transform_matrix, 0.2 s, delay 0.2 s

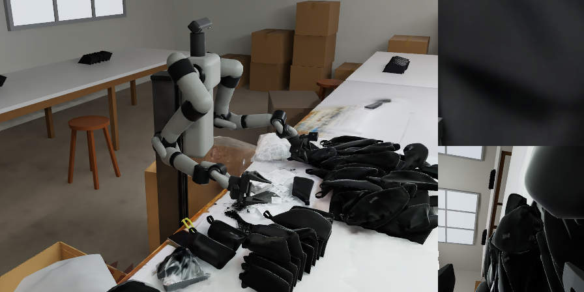R 378 -348 161, 99 -10 -9, -11 -17 -98, 68. L 472 273 69, 55 26 -79, -9 -93 -37, 77. Base. Camera 588 -1800 861, -24 91 -34, 97 25 0
right matrix: -0.085 -0.111 0.990 0.378 -0.979 -0.173 -0.104 -0.348 0.183 -0.979 -0.094 0.161; gripper: 0.068
left matrix: 0.829 -0.090 0.552 0.472 -0.273 -0.926 0.260 0.273 0.488 -0.366 -0.792 0.069; gripper: 0.077
base: 0.000 0.000 0.000

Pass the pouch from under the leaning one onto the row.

right matrix: 0.075 -0.067 0.995 0.385 -0.983 -0.175 0.063 -0.330 0.170 -0.982 -0.079 0.165; gripper: 0.070
left matrix: 0.791 -0.134 0.596 0.446 -0.326 -0.918 0.226 0.262 0.517 -0.373 -0.770 0.094; gripper: 0.037
